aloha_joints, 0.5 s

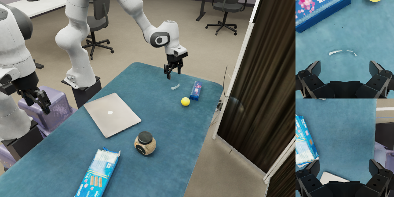R joints 0 -40 0 -153 1 113 45, 333 -242 302, 0 1 -100, -100 0 0, 85. L joints 16 22 10 -124 -25 152 21, 543 503 89, 19 -6 -98, -33 -94 -1, 85. Camera 937 -493 782, -39 66 -64, 86 51 0
[0.278, 0.385, 0.172, -2.160, -0.438, 2.653, 0.362, 1.00, 0.007, -0.698, 0.004, -2.670, 0.014, 1.967, 0.793, 1.00]

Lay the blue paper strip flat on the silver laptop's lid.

[0.296, 0.433, 0.161, -2.124, -0.470, 2.662, 0.355, 1.00, 0.007, -0.698, 0.004, -2.670, 0.014, 1.967, 0.793, 1.00]
